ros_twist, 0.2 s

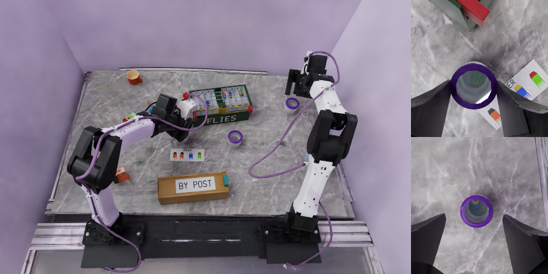R 549 -405 121, 64 -10 -76, -18 -98 -1, 80. L 391 87 72, 47 -46 -75, -71 -71 0, 60. Camera -164 16 965, 51 -3 -86, -1 -100 2

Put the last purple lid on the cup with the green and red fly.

right_twist: {linear: {x: 0.000, y: 0.000, z: 0.000}, angular: {x: 0.00, y: 0.00, z: 0.00}}
right_gripper: {position: 0.080}
left_twist: {linear: {x: -0.005, y: -0.001, z: -0.002}, angular: {x: 0.00, y: 0.02, z: -0.01}}
left_gripper: {position: 0.018}
